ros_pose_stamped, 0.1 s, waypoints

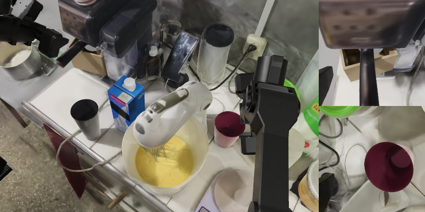R 479 -171 202, 46 18 -87, -68 -56 -48, 86. L 346 365 290, 77 2 -64, 2 -100 -1, 86. Camera 47 -211 789, 46 33 -82, 59 -81 0
right_pose: {position: {x: 0.4795, y: -0.1706, z: 0.2019}, orientation: {x: -0.865, y: 0.431, z: -0.172, w: 0.191}}
right_gripper: {position: 0.0855}
left_pose: {position: {x: 0.3461, y: 0.3646, z: 0.2899}, orientation: {x: -0.906, y: -0.005, z: -0.422, w: 0.007}}
left_gripper: {position: 0.0860}

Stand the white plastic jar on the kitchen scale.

right_pose: {position: {x: 0.4843, y: -0.1826, z: 0.2016}, orientation: {x: -0.882, y: 0.385, z: -0.199, w: 0.185}}
right_gripper: {position: 0.0860}
left_pose: {position: {x: 0.3459, y: 0.3648, z: 0.2896}, orientation: {x: -0.907, y: -0.006, z: -0.422, w: 0.007}}
